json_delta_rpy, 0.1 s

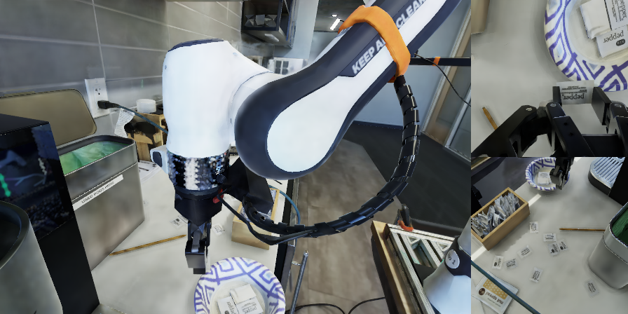R 516 200 69, 0 -2 -100, -36 93 -2, 38. Camera 377 469 400, 28 -87 -40, -94 -33 6

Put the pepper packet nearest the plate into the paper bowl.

{"arm": {"position": {"x": -8.9, "y": 2.2, "z": -3.4}, "rotation": {"roll": 0.0, "pitch": 0.0, "yaw": 2.4}, "grip": 0.00}}
